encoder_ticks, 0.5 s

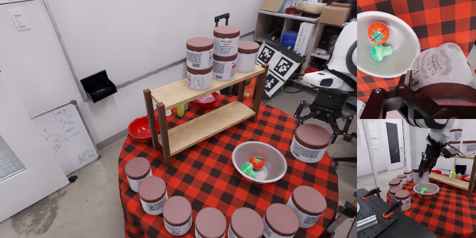R joints -107 24 77 -145 -16 138 -109, 382 -134 222, -6 31 -95, -100 -6 4, 86. Camera 294 493 720, 59 -50 -63, -68 -73 -5
830,2324,2920,398,1866,3618,807,86

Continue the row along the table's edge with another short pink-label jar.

835,2397,2824,403,1767,3592,645,45
